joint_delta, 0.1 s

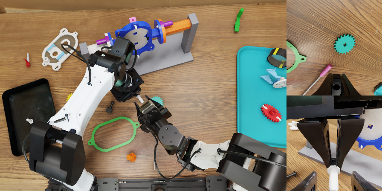R joints 59 98 23 63 28 -8, 274 59 146, 84 52 -15, 54 -81 23, 40. L joints -21 101 79 -62 16 -56, 308 81 139, 1 -30 -95, 54 -80 26, 10. Camera 30 42 908, 33 2 -94, -2 -100 -2

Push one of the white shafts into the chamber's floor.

R500500500500500500460 L500500500500500500490
